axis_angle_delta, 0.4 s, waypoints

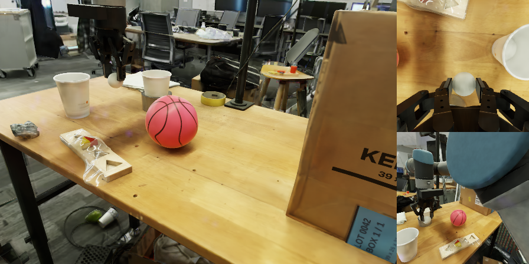R 568 186 129, -1 0 -100, -8 100 0, 36. Camera 115 -371 312, 76 48 -44, 56 -83 6

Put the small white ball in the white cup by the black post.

position: -4.5 10.0 4.1; rotation: -0.02 -0.03 1.00 11.0; gripper: 3.6
